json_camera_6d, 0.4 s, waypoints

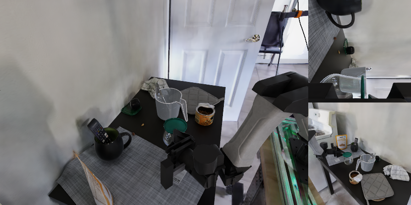R 79 115 623, -57 -41 71, -2 -86 -51, 29. Camera 558, -3 -82 -57
{"arm": {"position": [0.079, 0.115, 0.623], "rotation": [-0.822, 0.306, -0.480, -0.023, -0.860, -0.509], "gripper": 0.029}}

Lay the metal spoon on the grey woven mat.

{"arm": {"position": [0.075, 0.081, 0.578], "rotation": [-0.850, 0.130, -0.511, 0.053, -0.943, -0.329], "gripper": 0.029}}
